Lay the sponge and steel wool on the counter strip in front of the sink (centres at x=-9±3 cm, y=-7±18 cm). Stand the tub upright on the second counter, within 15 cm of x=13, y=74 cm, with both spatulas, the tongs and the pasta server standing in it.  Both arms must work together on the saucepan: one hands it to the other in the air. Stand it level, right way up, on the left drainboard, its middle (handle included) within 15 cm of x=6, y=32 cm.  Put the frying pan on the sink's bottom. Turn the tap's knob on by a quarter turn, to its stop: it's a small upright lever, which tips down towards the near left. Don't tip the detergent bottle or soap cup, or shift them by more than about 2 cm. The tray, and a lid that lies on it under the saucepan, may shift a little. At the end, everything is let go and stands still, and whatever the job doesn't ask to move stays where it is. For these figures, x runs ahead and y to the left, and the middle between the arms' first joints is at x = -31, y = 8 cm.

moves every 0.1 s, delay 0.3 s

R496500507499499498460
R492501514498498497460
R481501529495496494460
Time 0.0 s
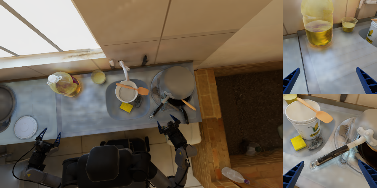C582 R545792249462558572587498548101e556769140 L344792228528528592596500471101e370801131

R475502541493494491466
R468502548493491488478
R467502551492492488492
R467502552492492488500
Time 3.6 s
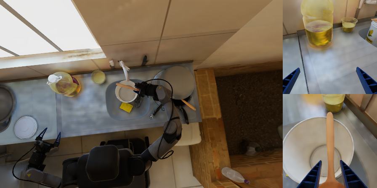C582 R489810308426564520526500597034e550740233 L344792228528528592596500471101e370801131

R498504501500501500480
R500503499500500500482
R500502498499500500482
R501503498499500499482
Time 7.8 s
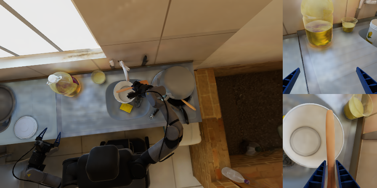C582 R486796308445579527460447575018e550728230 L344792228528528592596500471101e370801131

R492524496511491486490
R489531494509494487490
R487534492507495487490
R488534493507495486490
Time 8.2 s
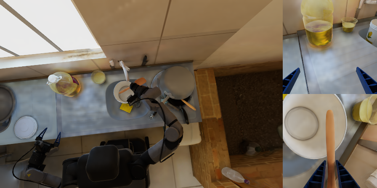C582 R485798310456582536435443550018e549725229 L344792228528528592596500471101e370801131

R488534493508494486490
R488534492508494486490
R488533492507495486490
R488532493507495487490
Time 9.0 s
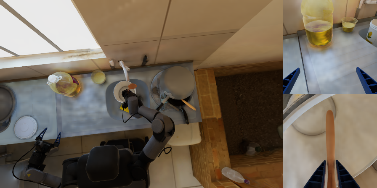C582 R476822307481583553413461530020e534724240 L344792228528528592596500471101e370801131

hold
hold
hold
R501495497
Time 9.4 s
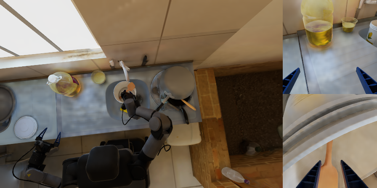C582 R475825306484582554411464527037e531726242 L344792228528528592596500471101e370801131

R502489495
R504476491
R505466487500501501500
R505463490498505507518
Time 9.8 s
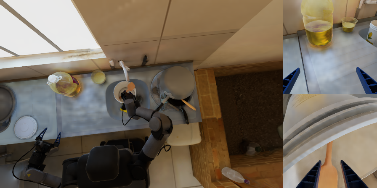C582 R475824305484583554410465527037e532725241 L344792228528528592596500471101e370801131

R505466495497508512518
R506473503495514522510
R506480508492519529500
R510485512490523532500
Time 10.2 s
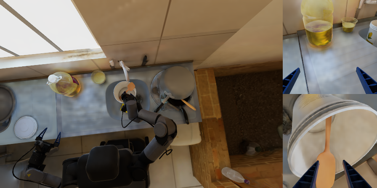C582 R477812301481583552414460532049e538720235 L344792228528528592596500471101e370801131

R509486514490523534500
R510487514490523534500
R512488513489524533500
R511488513489523533500
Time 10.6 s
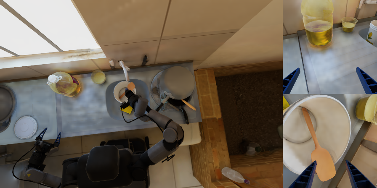C582 R478804303461577550449436557054e549721227 L344792228528528592596500471101e370801131

R511488513490523533500
R511489513490523533500
R511489512489523533500
R512490511489523533500
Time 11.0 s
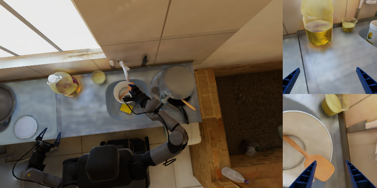C582 R481797309443561556505435576054e557727222 L344792228528528592596500471101e370801131

R512491510490523533500
R521499502493525527500
R531504495495527520500
R543510485497529513500
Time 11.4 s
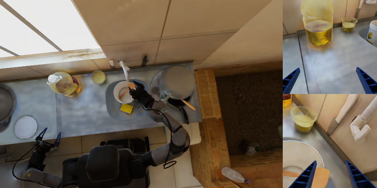C582 R484791314439540569557463573054e561730218 L344792228528528592596500471101e370801131

R551513478500531508500
R556518472499532505500
R556520471499532504500
R556519472499532504500
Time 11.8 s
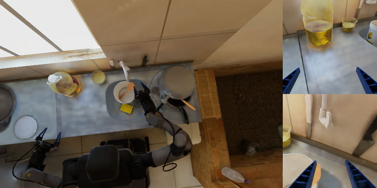C582 R499791312462528588589485543054e563730215 L344792228528528592596500471101e370801131

R554521471499531505500
R555520472499531505500
R554520472499531504500
R550516474500530503500
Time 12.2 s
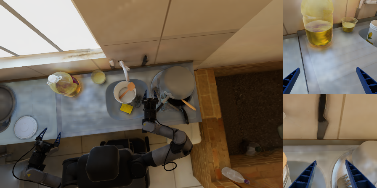C582 R524797302506526596600492496054e563733217 L344792228528528592596500471101e370801131

R548515476500529503500
R535511484500521503500
R522507490500513502500
R510503495500506501500
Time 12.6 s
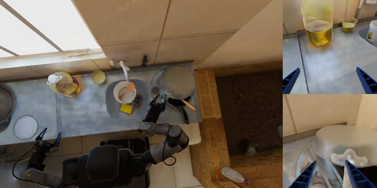C582 R547804290547528584588498452054e559737224 L344792228528528592596500471101e370801131

R503501499
hold
hold
R501506501
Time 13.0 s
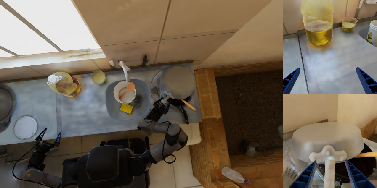C582 R555806286559529575578500438054e558739226 L344792228528528592596500471101e370801131

R501512503
R501522505
R503529506500499499500
R504530504
R504528503
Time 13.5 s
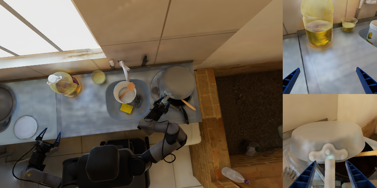C582 R555810288560529575578501438054e556741228 L344792228528528592596500471101e370801131

R503520502499499500460
R502514501499499500460
R502507500500500499460
R501503500500500499478
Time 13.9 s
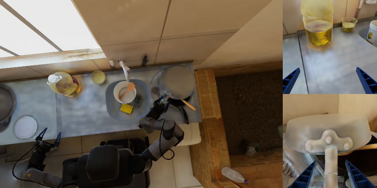C582 R556820290559529576579500438047e553747231 L344792228528528592596500471101e370801131

R500504498499500500479
R500504498499500500479
R501504498
R501504498
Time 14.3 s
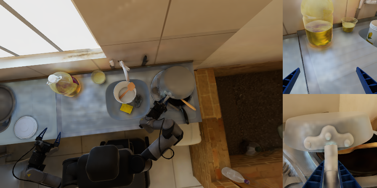C582 R557822290559528576579500439022e553749232 L344792228528528592596500471101e370801131

R501504498
R501504498
R501497499 L508495501501505497460
R501490501500500500490 L517491501502510494460
R502477502 L533482503503520487473e476485501
R503466504 L545475504504527482492e468482506
R503459505 L551473504504531479500
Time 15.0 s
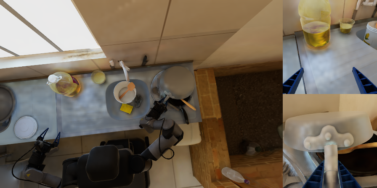C582 R557821290559529576579500439022e553748231 L346791228533526591594497466078e368800131

R503456506501501501490 L555470505505534478500
R497453502501502503490 L556468505506535478500e469495535
R490449499501503504490 L556468505506535478500e470492537
R481447496501504506490 L555471506503532479500
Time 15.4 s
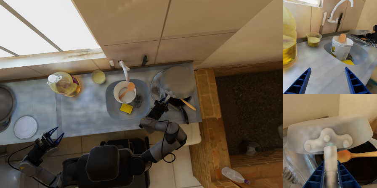C582 R558811290559531575579498439021e557740226 L365780229570507571570478432061e357796137

R476445494501505508490 L555471507501529480500
R473444494500504508490 L556473511493520484500e493504531
R472444494501504508490 L557476516485513488500e494498517
R472444493501505509490 L559481516478507492500
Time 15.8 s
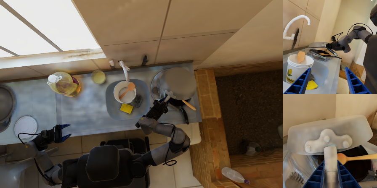C582 R553795286561539569575500434021e560731219 L388767231592477531523469408061e348796152

R472444493500505509490e487470497 L559482518475503494500
R471444493501504509490e485469496 L558484517475501495500
R473444491501504508490 L558484517475501496500
R473449486499503511490 L559483517475502496500
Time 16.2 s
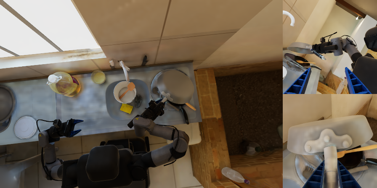C582 R543777280560551561569504428021e558722217 L411758239591467525502444417061e345796161

R473451482499501513490 L559483517475503496500
R474454477498500515490 L560483517475502496500
R474456474498499516490 L560483516475502496500
R474458472498499517490 L560483515476503496500
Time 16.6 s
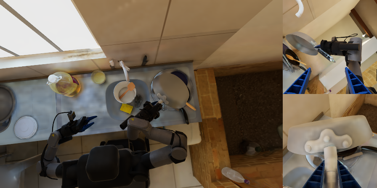C582 R532760274555564554564509424021e553711213 L434751248589472537496417445061e340788171

R475458472498499517490 L560483516476502496500
R477460473497499517490 L561483516475502497500
R478462474497499516490 L561482515475503497500
R484471482499500511490 L557481516477502497500
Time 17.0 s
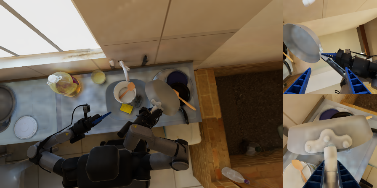C582 R521745261537579548562518423021e552704204 L457744258587480545488403481061e337769199

R489479489501500507490 L554482516478501496500
R495489495501500503490 L540486511485501497500
R499494500 L527490506490501498500
R501497502e497495492 L512496505495500499500
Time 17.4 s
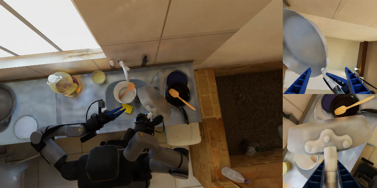C582 R513734252520588544558525423021e551699196 L480737266587493549482403518061e352751223

R500497502e497496492 L504498501
R500496501
R500497501
R500498501
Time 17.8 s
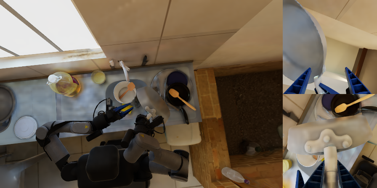C582 R512733251519588543558526423021e550698194 L490734268587497549479407530061e362746230

hold
hold
hold
hold
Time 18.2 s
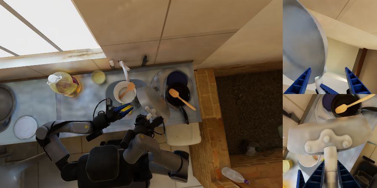C582 R512732251519588544558526423021e550697193 L490734268587497549479407530061e362746230

hold
L506500502501500500489
L512501503502499500489
L522501506503498500494
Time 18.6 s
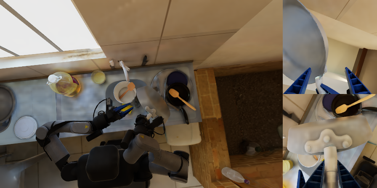C582 R512732251519587545558527423021e550697193 L490734268587497549479407530061e363746231

L530500509504498500500
L532499512503499500500
L531499514
L527498514
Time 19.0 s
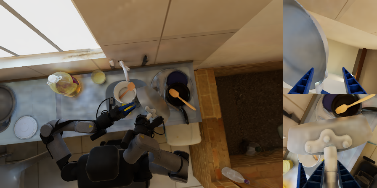C582 R512732251519587545558527423021e550697193 L496734270586495550479406527051e369748234

L525498513
L518499510501500500460
L512500506501500500460
L505500502501500500464
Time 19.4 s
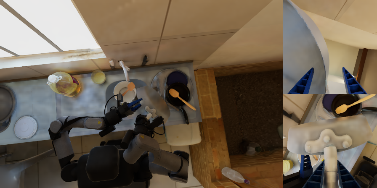C582 R512732251519587545558527423021e550697193 L508734276586494551479406525051e381749238

L502499500500500500483
L500498499500500500495
L500498499500500500495
L500499499500500500495
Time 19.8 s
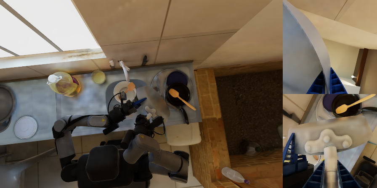C582 R512732251519587545558527423021e550697192 L512734279586494551479405524006e386749239

L500499500
L500498500
L500499499
hold
hold
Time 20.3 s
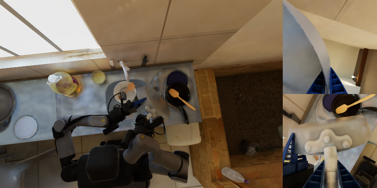C582 R512732251519587545558527423021e550697192 L512734279586494551479405524006e386749239

R500500500500500500535 L500499500
R500499500500500500535 L500500501
R500500499499500500528
R500500499499501500508e498498495 L500498501
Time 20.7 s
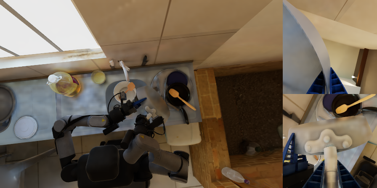C582 R512732251519587545558527423024e550697192 L512734279586494551479405524006e386749239

R505499503e500499494 L500497500
R511497507 L500497500
R521494513 L500497500
R529491518 L499497500
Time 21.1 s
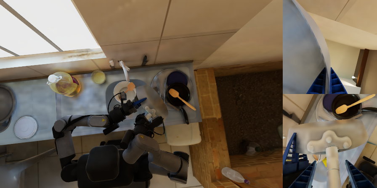C582 R512731251519587545558526423054e549697192 L512735279586495551479405525006e386750239

R533498520498499501500e509507497 L493498499498499501495
R534506519498496500500e511509497 L486499498495498503495
R533523517497492497500 L471501494490495506495
R529538515496487496500 L459504491485493509495
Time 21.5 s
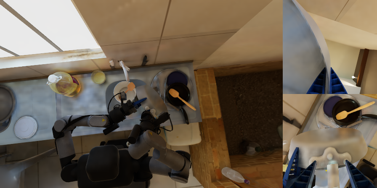C582 R521729257520587545559526424054e552699192 L512735279586495552479405525006e385748239

R527550512495484495500 L450505490483493511495
R525554511495483494500 L447504490482493512495
R519558508498483493500 L449510496484496514495
R515560506500483494500 L452514500487501516495
